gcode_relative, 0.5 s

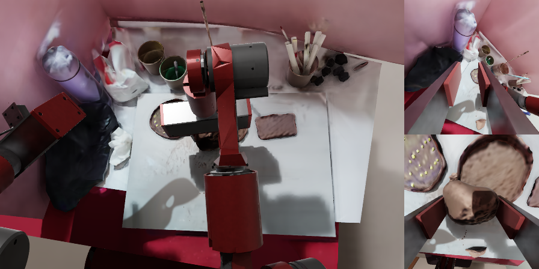R 501 -97 59, 2 1 -100, 16 -99 -1, 64. L 448 122 268, 66 5 -75, 50 -78 39, 23. Camera 283 -163 731, 30 12 -95, 7 -99 -10

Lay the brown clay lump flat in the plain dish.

T1 G91 G1 X28.3 Y-23.4 Z2.6 A0.2 B0.7 C2.5 S44.2
T2 G91 G1 X0.0 Y0.0 Z0.0 A0.0 B0.0 C0.0 S22.4
